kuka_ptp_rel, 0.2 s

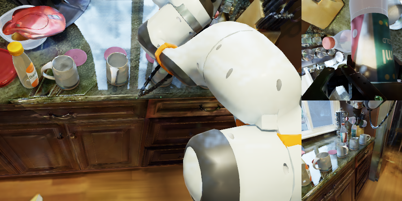R joints 6 5 7 -107 -42 128 -24, 678 46 459, 43 -44 -79, -71 38 -60, 63. Camera -27 197 1091, 54 -4 -84, 7 -99 9

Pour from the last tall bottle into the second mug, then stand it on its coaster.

PTP_REL {A1 2.34, A2 1.50, A3 1.67, A4 1.03, A5 -3.40, A6 -5.05, A7 1.00}
GRIP(21.6)
